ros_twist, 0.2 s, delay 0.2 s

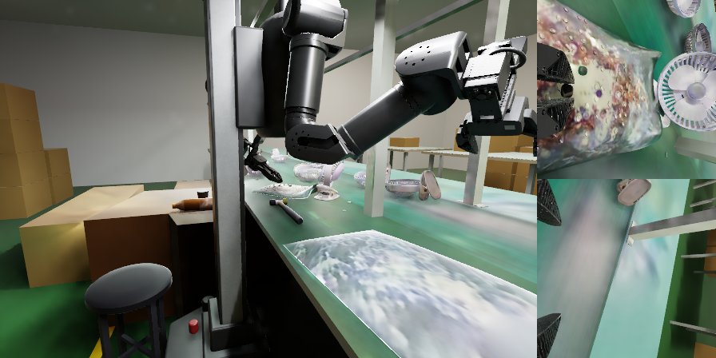R 378 -437 210, 75 32 -58, 39 -92 0, 92. L 73 262 47, 60 -59 -55, -70 -71 0, 15. Camera -282 -860 264, 26 95 -18, 96 -26 -1

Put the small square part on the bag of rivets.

right_twist: {linear: {x: 0.000, y: 0.000, z: 0.000}, angular: {x: 0.00, y: 0.00, z: 0.00}}
right_gripper: {position: 0.092}
left_twist: {linear: {x: 0.002, y: -0.001, z: 0.004}, angular: {x: 0.00, y: 0.00, z: 0.00}}
left_gripper: {position: 0.010}
